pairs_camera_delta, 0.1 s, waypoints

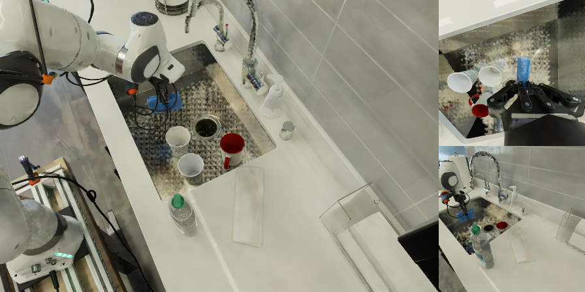R -190 -161 1079, 0 47 88, -22 -86 46, 11. Camera 895, 0 -47 -88

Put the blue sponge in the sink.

position x=-12 y=+6 z=+32 rotation rx=+0.0 ry=+1.2 rz=+1.8 grip=-11
